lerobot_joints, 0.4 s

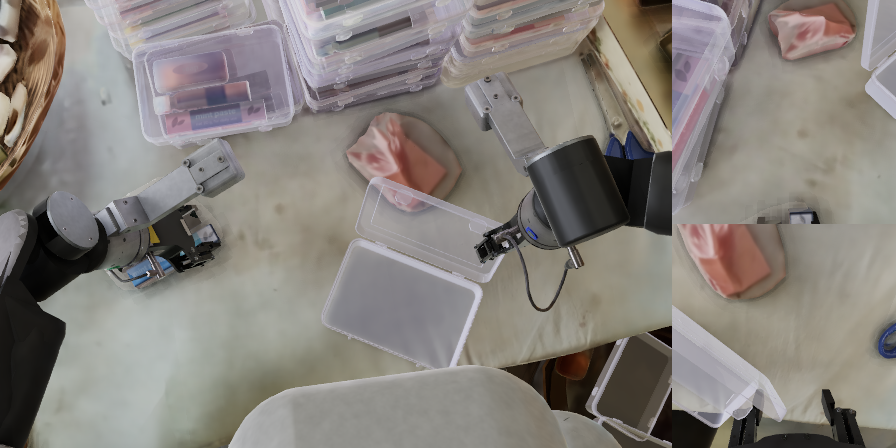R joints 67 61 -98 -125 143 30 -71, 254 -184 105, 0 0 -100, 17 -98 0, 56. L joints 0 39 25 -103 15 38 -59, 340 155 19, 15 -41 -90, -94 -34 -1, 42. Camera 108 35 1142, 18 -3 -98, -17 -99 0
{"right_j1.pos": 66.8, "right_j2.pos": 61.4, "right_j3.pos": -98.4, "right_j4.pos": -125.4, "right_j5.pos": 143.1, "right_j6.pos": 30.0, "right_j7.pos": -71.1, "right_grip.pos": 79, "left_j1.pos": 0.4, "left_j2.pos": 39.3, "left_j3.pos": 25.3, "left_j4.pos": -102.9, "left_j5.pos": 15.3, "left_j6.pos": 37.6, "left_j7.pos": -59.2, "left_grip.pos": 59}

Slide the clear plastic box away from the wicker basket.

{"right_j1.pos": 68.1, "right_j2.pos": 58.7, "right_j3.pos": -104.5, "right_j4.pos": -131.5, "right_j5.pos": 141.9, "right_j6.pos": 17.6, "right_j7.pos": -73.2, "right_grip.pos": 76, "left_j1.pos": -0.6, "left_j2.pos": 42.5, "left_j3.pos": 25.0, "left_j4.pos": -106.5, "left_j5.pos": 12.1, "left_j6.pos": 40.5, "left_j7.pos": -60.0, "left_grip.pos": 83}
